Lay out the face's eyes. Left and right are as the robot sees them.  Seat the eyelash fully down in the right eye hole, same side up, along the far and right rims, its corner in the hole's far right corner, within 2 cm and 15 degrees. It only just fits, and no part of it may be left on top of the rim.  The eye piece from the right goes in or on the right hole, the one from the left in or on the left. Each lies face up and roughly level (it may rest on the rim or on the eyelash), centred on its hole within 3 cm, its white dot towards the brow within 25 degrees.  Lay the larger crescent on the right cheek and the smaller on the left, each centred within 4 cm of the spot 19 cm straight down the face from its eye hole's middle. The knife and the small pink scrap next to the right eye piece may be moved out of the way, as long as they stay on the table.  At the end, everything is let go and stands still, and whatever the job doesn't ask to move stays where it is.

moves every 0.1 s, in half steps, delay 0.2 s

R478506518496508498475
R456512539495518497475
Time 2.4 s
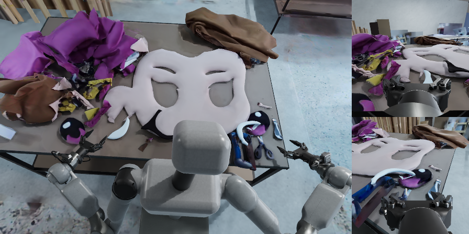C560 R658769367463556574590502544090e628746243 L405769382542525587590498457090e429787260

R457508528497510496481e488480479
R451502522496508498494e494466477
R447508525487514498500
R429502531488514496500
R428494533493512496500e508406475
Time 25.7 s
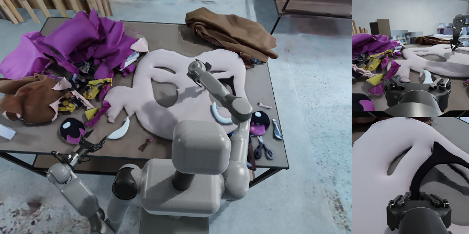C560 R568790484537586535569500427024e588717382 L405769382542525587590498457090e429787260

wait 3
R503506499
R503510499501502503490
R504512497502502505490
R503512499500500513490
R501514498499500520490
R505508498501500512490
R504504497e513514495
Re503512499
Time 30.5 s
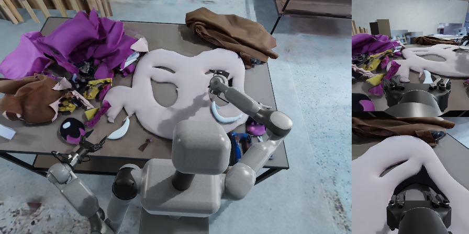C560 R587777472524577560591503459049e627711360 L405769382542525587590498457090e429787260

R548482461513476482500
R541492467508484488500
R543494463508484488500
R547484459516476481500
R559488444515474479500
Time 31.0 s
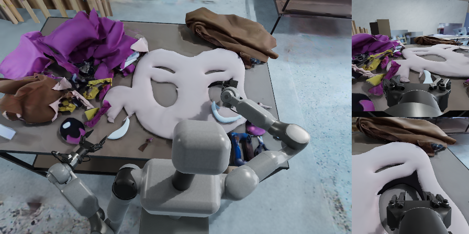C560 R597773464521568570597495476049e640712342 L405769382542525587590498457090e429787260

R559490440513476478500
R556486441513476478500
R554490440512476477500
R554492440512478475500
R553494439512478475500
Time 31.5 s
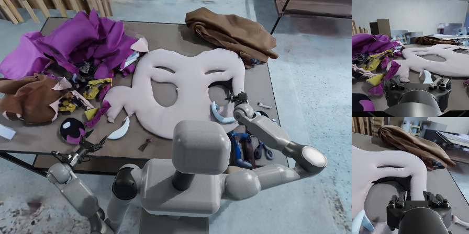C560 R608768453514554583597476499049e651715317 L405769382542525587590498457090e429787260

R551498438512478475500
R554498437511480474500
R549502437508480475500
R548502439511480474500
R551506438509480473500
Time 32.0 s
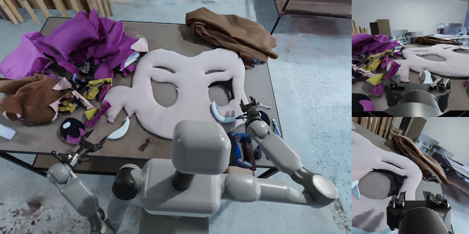C560 R618764439506540591586452516049e653721288 L405769382542525587590498457090e429787260

R549512437507480472500
R550508440507480472500
R553512439505480471500e467504419
R554514442504480469500e469504429
R553518444504480470500
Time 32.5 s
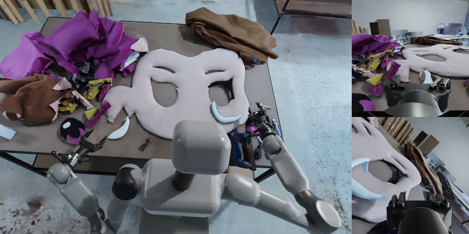C560 R626764425493531595566430528049e647722265 L405769382542525587590498457090e429787260

R548520444504480470500
R551522443504480470500
R548528444501478471500
R550534444497478470500
R548536448497478470500
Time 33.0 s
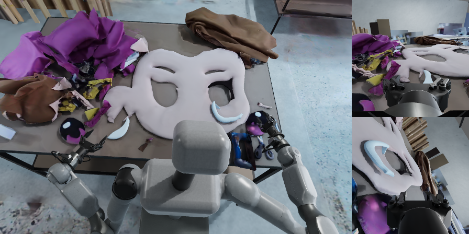C560 R635767412481530594538414535049e641722252 L405769382542525587590498457090e429787260

R547534450499478470500
R546534449499478470500
R546534449497478470500
R544532453498478472500
R539526461499480475500
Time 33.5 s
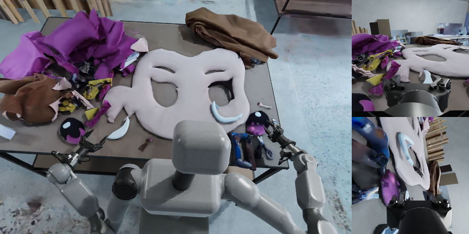C560 R643775399469537588505409540049e639720249 L405769382542525587590498457090e429787260

R530522470500486482500
R513526487498492490500
R502544492494496495500
R499536502
R499528502496498498500e512482521
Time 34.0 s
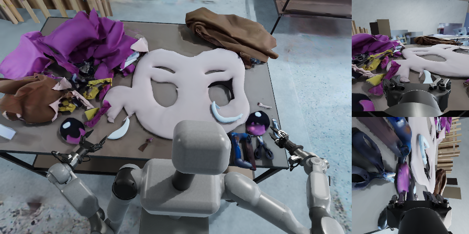C560 R650780392464542584485409539049e640715251 L405769382542525587590498457090e429787260

R499522502e512476521
R500524500
R501522498
R501520498
R501520498498498499500e509482518
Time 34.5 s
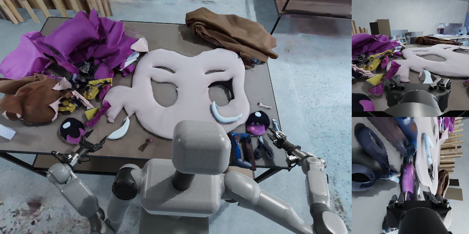C560 R649785393464543583484410539049e642713255 L405769382542525587590498457090e429787260

R500516500e508478520
R501516498
R501510498
R504504497
R504504497
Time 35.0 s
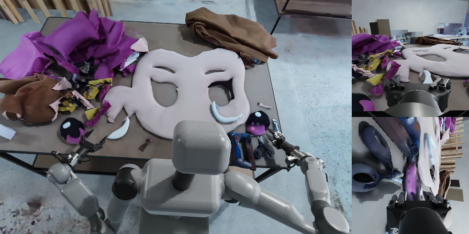C560 R649787393463543582483410540049e644710258 L405769382542525587590498457090e429787260

R501504498
R501504498
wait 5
R501506498
R501510498499500497500
R501512498
R498512499e506486514
R496514500e506482519
R498516499
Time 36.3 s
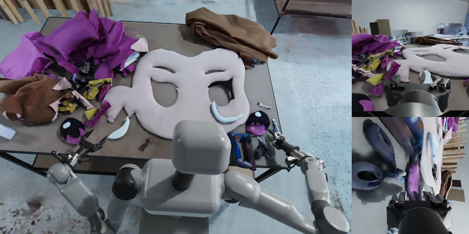C560 R650789393464544582482410540049e644710258 L405769382542525587590498457090e429787260

R499514497
R500512500
R499512497
R500512500e505486516
R501514498e506484519
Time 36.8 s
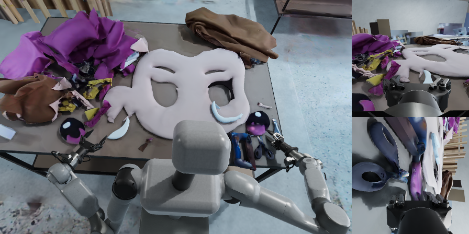C560 R649792393464544582482410540049e645708261 L405769382542525587590498457090e429787260

R499516497
R500500500500500500500
hold
hold
hold
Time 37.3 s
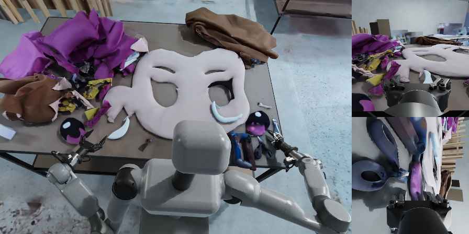C560 R650792394464543583482410539049e646706263 L405769382542525587590498457090e429787260

R491502513
R485502526
R481502529
R481502524
R483502521
R485504517
R487502513e505492518
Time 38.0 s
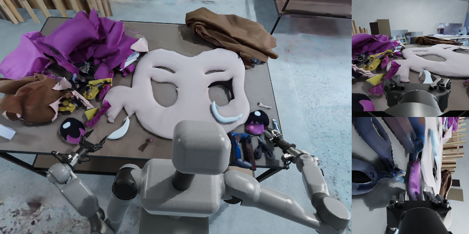C560 R648792399464543583482410539048e647707266 L405769382542525587590498457090e429787260

R488502512e505490518
R486504511
R488504512
R488502510
R493502505
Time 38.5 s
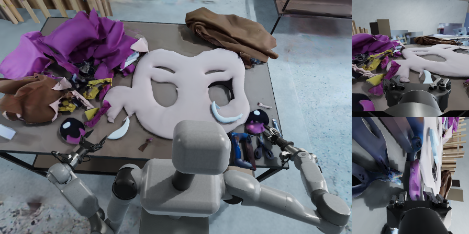C560 R646792402464543583482410539049e648706268 L405769382542525587590498457090e429787260

R495502502
R496502500
R496504500
R496502500
R496502500
R497502501
R498502499
hold
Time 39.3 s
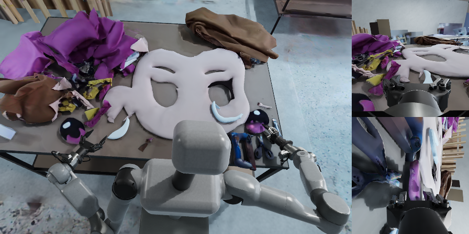C560 R645792403464543583482410539049e648707269 L405769382542525587590498457090e429787260

hold
R500502500500500500460
R500502500500500500460
R502498501500500500461
R502496501502500501479
R502500501500500500480
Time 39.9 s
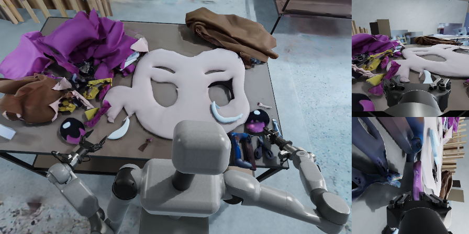C560 R644792403464543583482410539020e648707269 L405769382542525587590498457090e429787260

R503502499500500500480
R501502498500500500481
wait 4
R501474498
R501446498
R501418503
R502404505503500499483
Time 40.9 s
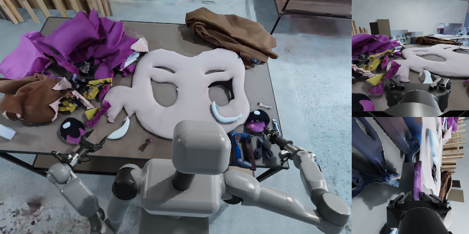C560 R644790402463544582482410540019e647706268 L405769382542525587590498457090e429787260

R492402516504498500486
R484398528506498501489
R463406548506494501489
R448416564506490501489
R444432564505488503490
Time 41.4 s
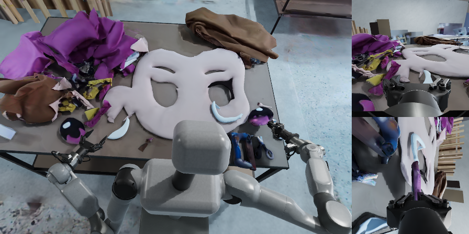C560 R643771405463544582482410540012e645704263 L405769382542525587590498457090e429787260

R449440557505490503490
R471460532505494503490
R488476516
R497488505
R497488505
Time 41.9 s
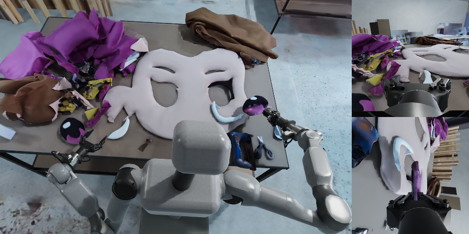C560 R634760416457543580480409537012e647706268 L405769382542525587590498457090e429787260

R498488504
R498488504
R498490504
R499494502
hold
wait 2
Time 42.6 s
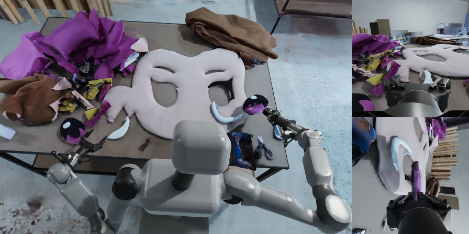C560 R633758417457541580480409536012e648707269 L405769382542525587590498457090e429787260

R495504511e504504509
R482516540500496500490e514518538
R458534580500492500490e526538578
R432548614502488501490e531556614
R402556634504486502490e525568638
R380556642504486502490e513574649
R364552634503484504490e499572649
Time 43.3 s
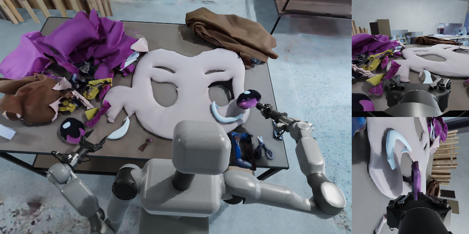C560 R626765433453541579479409535012e652714284 L405769382542525587590498457090e429787260

R368546617503484504490e487566634
R388540590502488505490e482556607
R423526556501494503490e484534568
R465510525e492514530
R490504506
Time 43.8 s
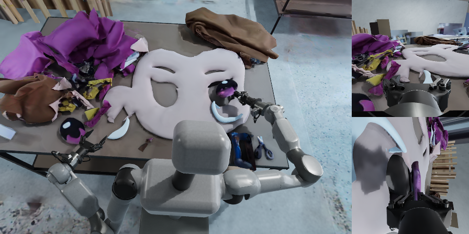C560 R599776461444537574478407530012e651728313 L405769382542525587590498457090e429787260

hold
hold
hold
R502514501498500499524
R500528500498500499524
R500536500500500500520
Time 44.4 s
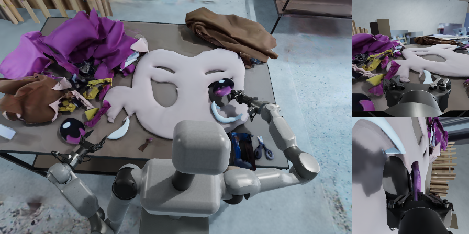C560 R596777462444537574478407530013e650730317 L405769382542525587590498457090e429787260

R499542497498500499506
R502544496
R501540494
R515528479
R528516462
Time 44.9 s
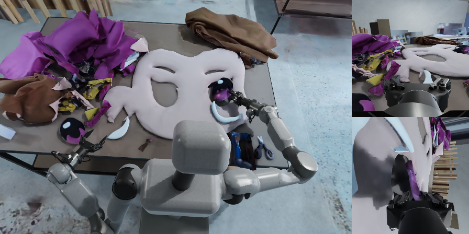C560 R596784463444537574477407530034e650731317 L405769382542525587590498457090e429787260

R538488450
R538470445
R538434450
R537404456
R533396465
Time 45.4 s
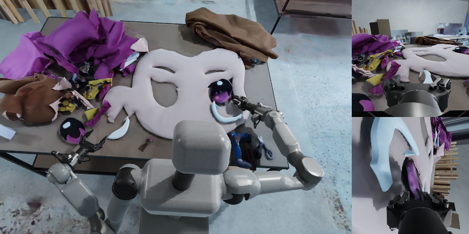C560 R603783453444539573477408531034e652727309 L405769382542525587590498457090e429787260

R529410468
R516450481
R507478495
R496496498
R496498498
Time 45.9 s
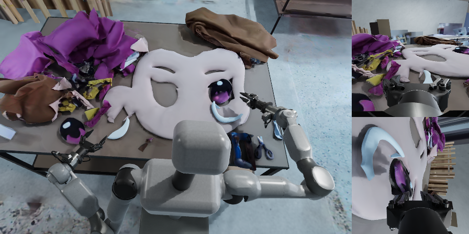C560 R609765446445538574477408531034e653721298 L405769382542525587590498457090e429787260

R496498498
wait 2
L496502500e496496496
L483504503499496502500e484482483
L465508507497492505500e469460464
L450514511495490506500e452440452
